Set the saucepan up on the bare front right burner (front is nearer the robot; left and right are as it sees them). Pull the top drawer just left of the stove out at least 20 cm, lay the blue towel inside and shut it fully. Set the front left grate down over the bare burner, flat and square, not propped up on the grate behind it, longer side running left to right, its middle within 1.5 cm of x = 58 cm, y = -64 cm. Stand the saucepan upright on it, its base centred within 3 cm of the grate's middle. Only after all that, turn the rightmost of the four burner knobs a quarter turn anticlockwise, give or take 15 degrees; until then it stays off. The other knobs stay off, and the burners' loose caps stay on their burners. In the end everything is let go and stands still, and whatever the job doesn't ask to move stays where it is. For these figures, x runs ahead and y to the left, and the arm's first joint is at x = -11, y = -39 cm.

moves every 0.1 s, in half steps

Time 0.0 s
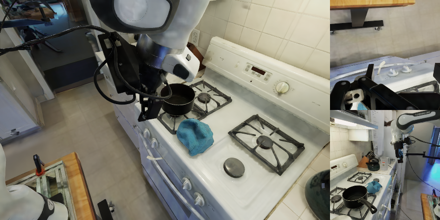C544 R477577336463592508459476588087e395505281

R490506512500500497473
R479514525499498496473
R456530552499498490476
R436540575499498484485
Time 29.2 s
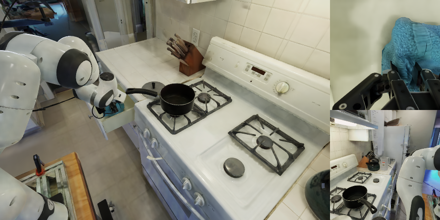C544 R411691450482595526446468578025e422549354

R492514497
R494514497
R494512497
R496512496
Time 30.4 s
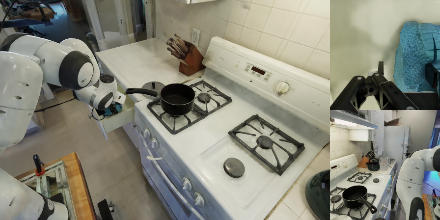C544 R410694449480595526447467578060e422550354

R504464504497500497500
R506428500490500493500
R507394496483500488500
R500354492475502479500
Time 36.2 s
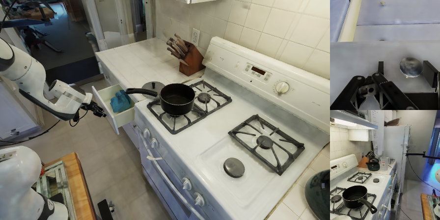C544 R400693447544585528445501583060e368552355

R635502611507496493500
R631502610507496493500
R627504608507498493500
R624504605507498493500
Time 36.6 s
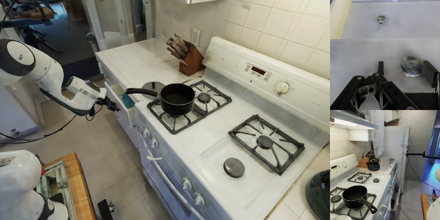C544 R419692460548582531444501583060e377559361

R606506595506498495500
R591506585506498497500
R570508569
R554508557
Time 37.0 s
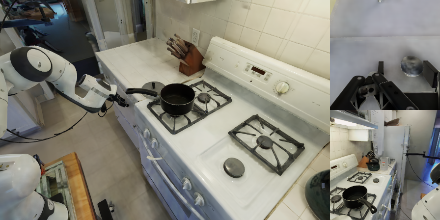C544 R433692469550580533444501583060e385565364

R542508551
R538508546
R538506544
R540506542
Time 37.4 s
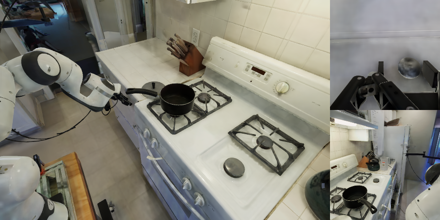C544 R436693473549581533444500583061e389568365

R537502536
R539500535
R540496531
R540496531
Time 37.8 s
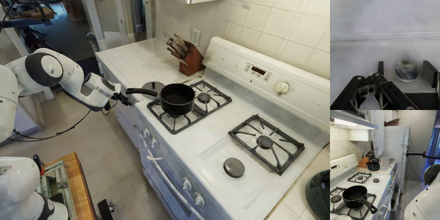C544 R436694474548581533444500583060e390569366

R542494530
R542494530
R542494530
R542494530
R529488519
R517480512
R488466490499498499500
R458450468499498501500
R423428436496498504500
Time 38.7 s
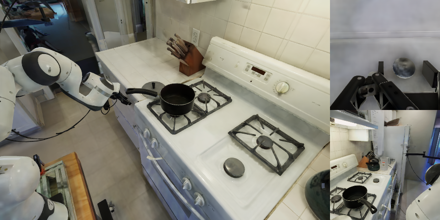C544 R433691474549581533443501582060e387566365

R391414405493500510500
R390392381491502514500
R403372366490502518500
R445352360487504521500
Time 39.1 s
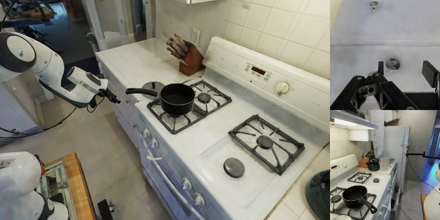C544 R418678464545583532442500582060e381549357

R476336358484504521500
R494328360481502523500
R498326364479500525500
R495326367481498526500
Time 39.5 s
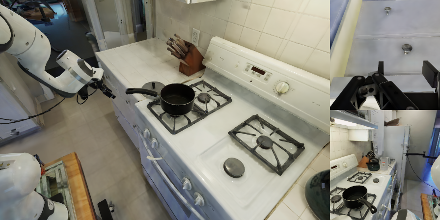C544 R419655449539588525445501583060e388527341

R495328370481496526500
R498332370484496526500
R505336371484496526500
R525346372485496525500
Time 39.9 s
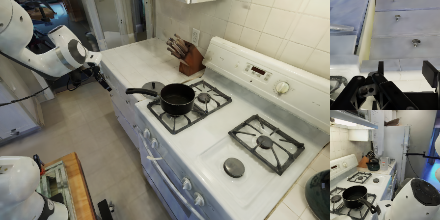C544 R422631435530594518445501584060e396513320

R542354375487494521500
R567370379492494515500
R584384382497494508500
R604406388500496506500
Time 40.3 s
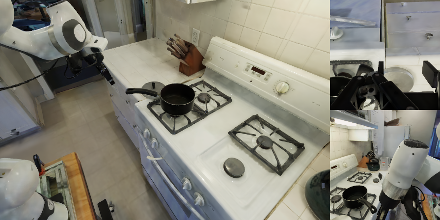C544 R433613422525596515445502583060e401507302

R615420394
R629438403501496501500
R637450415503496500500
R645468426504494496500
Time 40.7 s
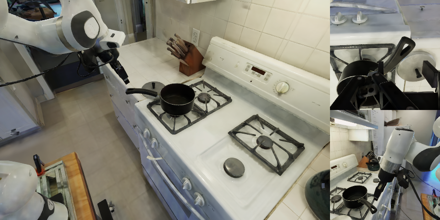C544 R457602407525595516445501584060e404505289

R652480439506492492500
R655500458509490489500
R658514472510490488500
R663530486512490486500
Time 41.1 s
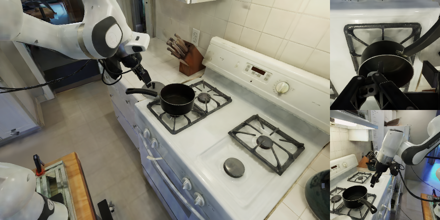C544 R481601399530593520444500583060e407506288

R667542496510490485500
R670548505509490486500
R675548511509492486500
R665542515508492485500
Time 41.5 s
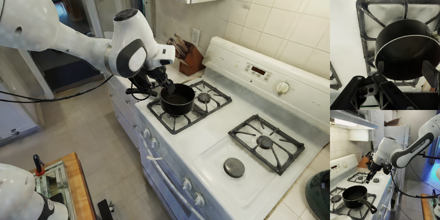C544 R505608397533590527441498581060e410507298

R655536516506494483500
R624528518503494486500
R596520517503496489500
R562508519503496492500
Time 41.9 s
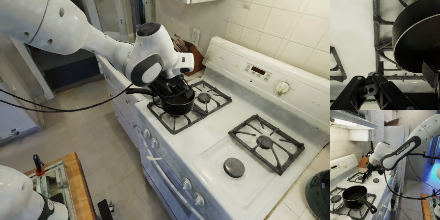C544 R521613397538588529440500580060e414511311

R536500518503496494500
R521494516
R514492512
R512492510
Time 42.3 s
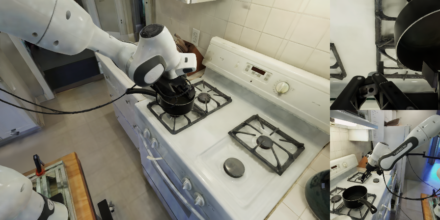C544 R524613398538588529439501579060e415512313

R513492507
R511494506
R508498506
R504500504
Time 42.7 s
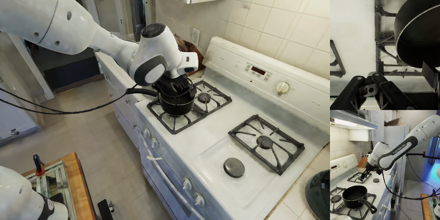C544 R525612398539587530438500579060e416512313

hold
hold
hold
hold
hold
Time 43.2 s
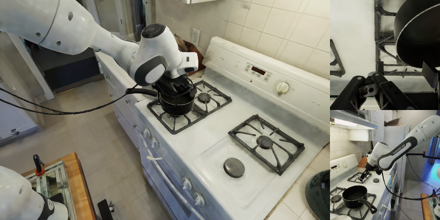C544 R525613399539587530438500579060e416513314

R503514500500500500480
R504530502500500500480
R511560506500500500483
R515586508500500500493
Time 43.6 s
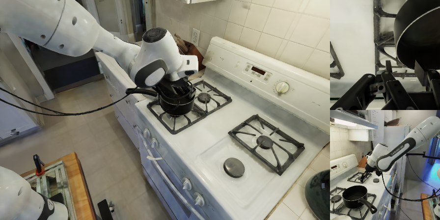C544 R526617399539587531438499579040e417514316

R519592512
R524588513
R528572518
R528560521
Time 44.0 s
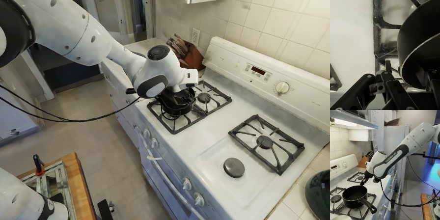C544 R528630401538587531438499579040e422519324

R528546521
R525538521
R518522516
R512510513
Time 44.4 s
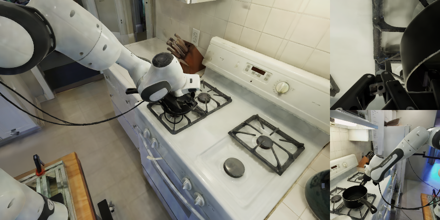C544 R531637403538587530439500579040e426523328

R507500507
R503496506
R501494504
R501496504
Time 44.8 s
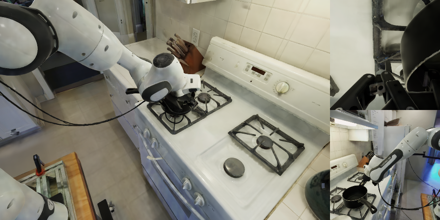C544 R531637403539587530438500579040e426524328

R500496503
hold
hold
hold
R499500499500500500460
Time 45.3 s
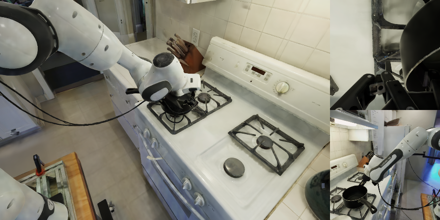C544 R532636404539587531438500579040e426524328

R499500499500500500460
R499500499500500500463
R499500499500500500472
R499500499500500500481
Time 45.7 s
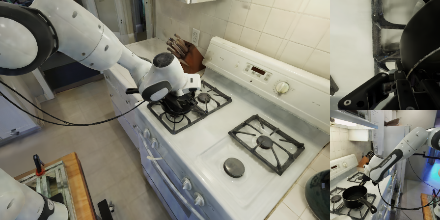C544 R532636404539587531438500579010e426524328

R499500499500500500491
R499500499500502500495
R499500499500502500495
R499500499500502500495
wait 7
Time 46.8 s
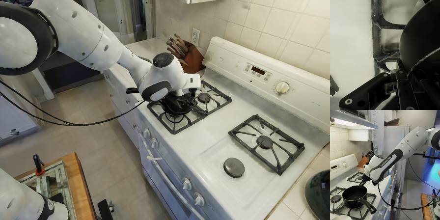C544 R532636404539587531438500579006e426524328

hold
hold
hold
R500482500
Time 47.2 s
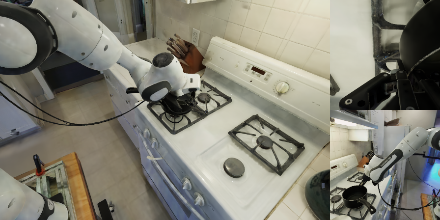C544 R531636403539587530439500579006e426524328

R500466500
R519438512
R539414524
R581418550500502503495
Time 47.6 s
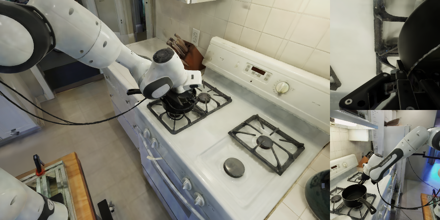C544 R533633404541587530439501579006e425523329

R618434573
R650454592501504501494
R671478603500506500494
R675498607500506500494
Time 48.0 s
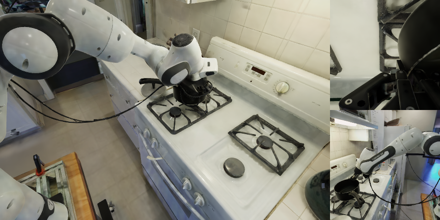C544 R551625414540587529441501581006e432533335

R668506608500506500494
R628502589
R609498584504500496494
R587498580507500496494
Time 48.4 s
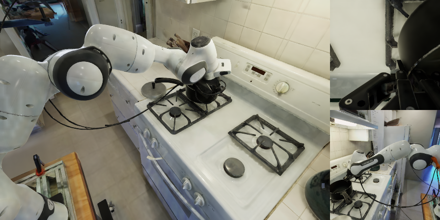C544 R567632423541587526444502583006e444552342

R558514555
R543528534
R531530518
R522522512
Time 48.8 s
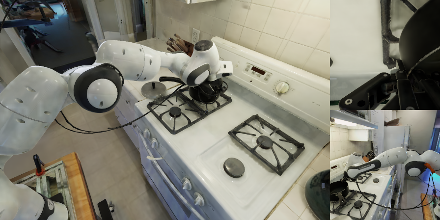C544 R572636428542587526444502583006e449562343

R515512508
R513508505
R511504503
R508502503
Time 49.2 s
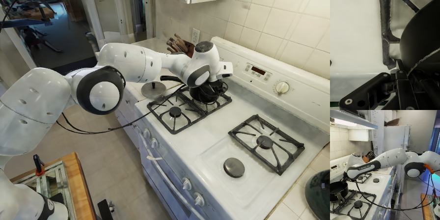C544 R573637428542587527444501583006e450564343

R508502503
R510502502
R510502502
R507500502
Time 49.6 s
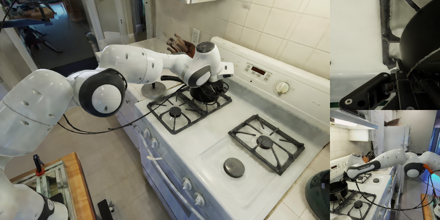C544 R573638429541587528444500583006e451566343

hold
hold
hold
hold
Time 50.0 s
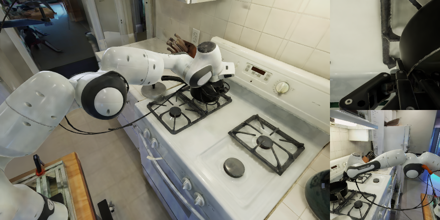C544 R574638429541587528444500583006e452567342

hold
R496498498499498501519
R496498498499498501519
R496496498499498501517
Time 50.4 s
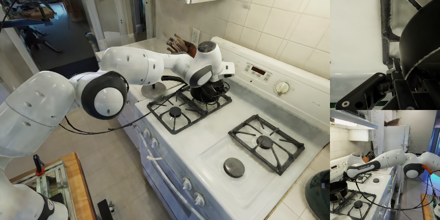C544 R574638429541587528444500583016e452567342

R497494497500500500508
R495484494
R490474493
R479444484
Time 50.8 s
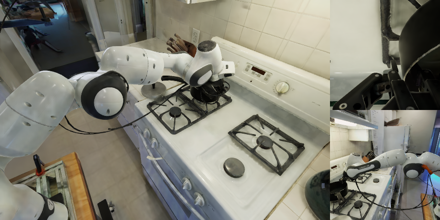C544 R574636429541587528443500582024e451566342

R470416476
R429408460493500510500
R391410443487500518500
R351438429479500531500
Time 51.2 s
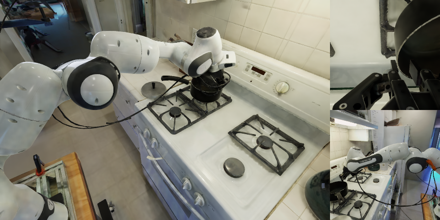C544 R568624427539589526443501582024e447555341

R325464420475502537500
R310492418473502542500
R307510421473504542500
R310526432475504540500
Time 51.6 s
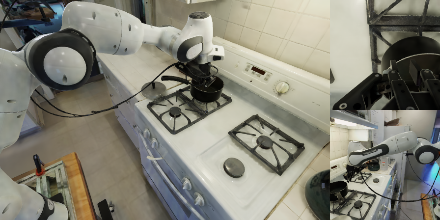C544 R545621420520597513441501581024e437540339

R315536444476506536500
R334540456481506532500
R354540465482504528500
R388530468487504521500
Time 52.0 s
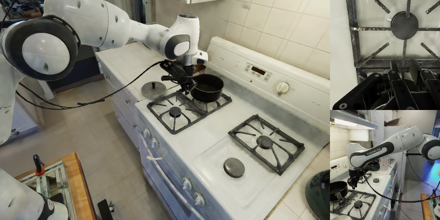C544 R523627417505600502442501581024e431534338

R414522473491504517500
R443510477495504510500
R461502479498504507500
R471498481500504503500
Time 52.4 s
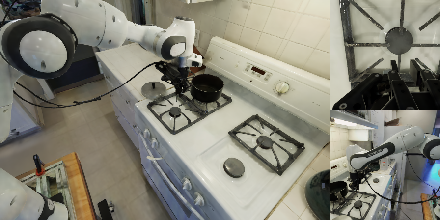C544 R517629416501600499441502581024e430534338

R475496482
R475496482
R475496485
R478498485
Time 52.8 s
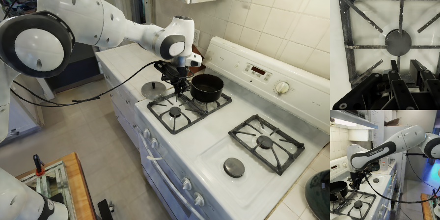C544 R515628415500600499442501582024e429532337

R485502487
R493508490
R500510494
R504510499
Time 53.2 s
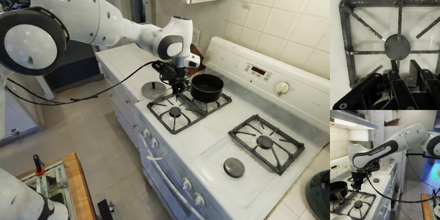C544 R513628413499600499443500582024e427530336

R507506502
R506502503
R506500503
R506500503
R506500503
R506500503
R506500503
R504500504
R504500504
R503502503
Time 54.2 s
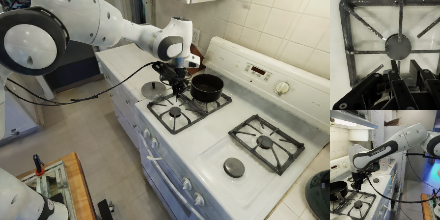C544 R513628413500600499443501582024e427530336

R503502503
R503504503
R501504501
R503504500
hold
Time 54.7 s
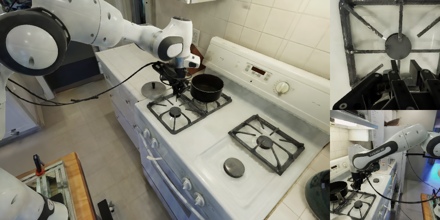C544 R514629413500600499443501582024e428531336

hold
hold
hold
hold
R499512501500500503480
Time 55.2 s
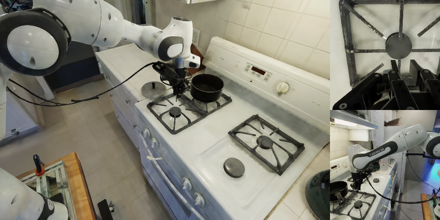C544 R514629414500600499443501582023e428531337

R497526503500500503480
R497556508500500503483
R498580516501500501492
R499588520
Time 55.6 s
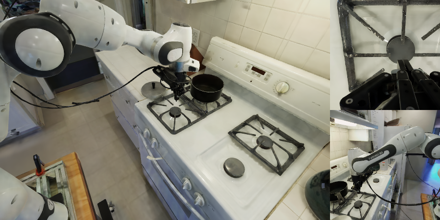C544 R514634413500600497443503582004e428533338

R498588521
R498574518507500502500
R498560516507500502496
R498550513508502503514
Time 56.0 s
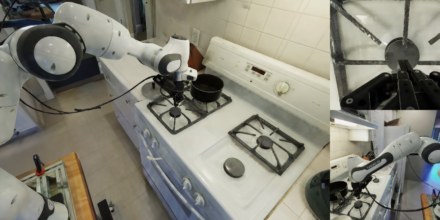C544 R514648415501600496442504582003e430538342

R498544510508502503500
R498542510508500503500
R498540510507500502492
R497528508507500502486
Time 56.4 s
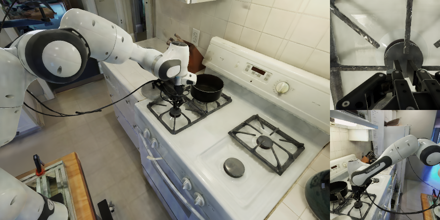C544 R514653415501600496443504582011e431541344

R497518508507500502489
R497508508508500503500
R497502508508500503500
R497502508508500503500
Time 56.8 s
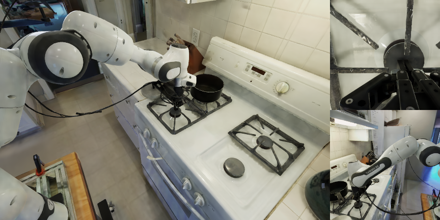C544 R514655415501600496443503582004e431542344

R496502504506500503500
R496500501
R494500500
R496498498
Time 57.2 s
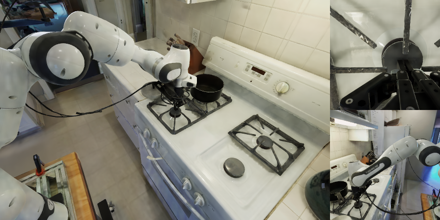C544 R514655416500600499443501582004e432542344

R496498498
R496498496
R496498496
R497498497
R497496497
R497496497
R497496497
R499496499
hold
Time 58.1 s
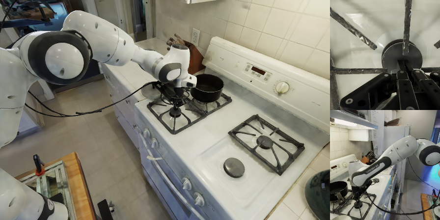C544 R514655416500600499443501582004e432541343

hold
hold
hold
hold
R500502500500500500540
